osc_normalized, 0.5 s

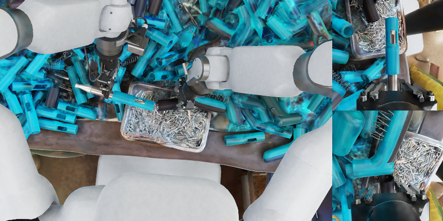R 332 -29 53, -15 35 -92, -97 -22 8, 34. L 331 153 116, -46 9 -88, -87 16 47, 21. Camera 115 -30 1260, 16 1 -99, 9 -100 0

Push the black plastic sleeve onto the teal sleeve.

[-0.092, -0.101, 0.281, -0.050, 0.056, -0.239, 1.00, -0.019, -0.112, 0.002, 0.000, 0.000, 0.000, 1.00]
